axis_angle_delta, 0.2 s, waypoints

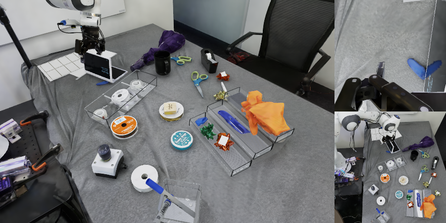R 476 255 107, -32 -11 -94, 88 33 -33, 88. Camera 257 -722 612, 40 62 -67, 81 -58 -5

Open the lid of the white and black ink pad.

position: -4.6 -1.3 -0.5; rotation: 0.34 -0.94 -0.06 10.0; gripper: 8.8
